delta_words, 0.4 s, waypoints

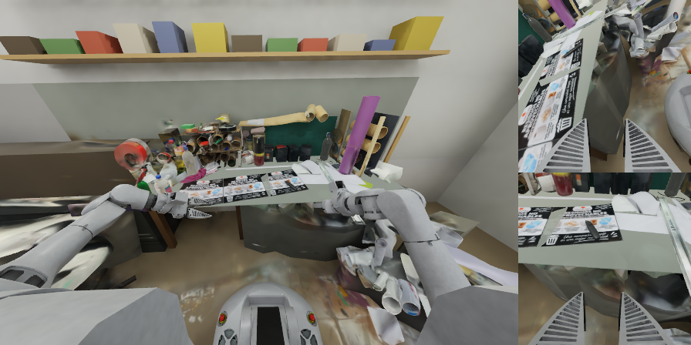R 308 535 562, -8 70 71, 99 -1 12, 51. L -265 537 535, 66 63 41, 12 45 -88, 52. Base. Camera 651, -1 51 86, 100 2 0

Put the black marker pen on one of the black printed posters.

R right 0 tipleft 1 open 1 L right 0 tipnear 1 open 1 B519505500
